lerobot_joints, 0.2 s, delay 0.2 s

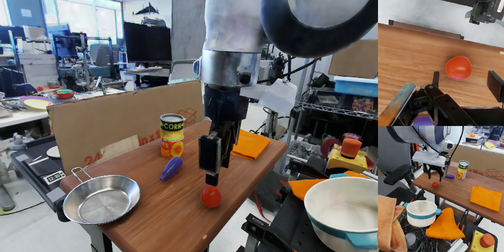R joints 5 14 9 -146 -9 161 8, 435 121 79, 0 0 -100, -25 97 0, 64. Camera 261 417 303, 60 -71 -36, -75 -66 5
{"j1.pos": 5.1, "j2.pos": 14.5, "j3.pos": 8.8, "j4.pos": -145.9, "j5.pos": -9.2, "j6.pos": 160.5, "j7.pos": 7.7, "grip.pos": 73}

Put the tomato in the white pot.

{"j1.pos": 5.1, "j2.pos": 15.9, "j3.pos": 8.8, "j4.pos": -144.5, "j5.pos": -9.4, "j6.pos": 160.7, "j7.pos": 8.0, "grip.pos": 73}
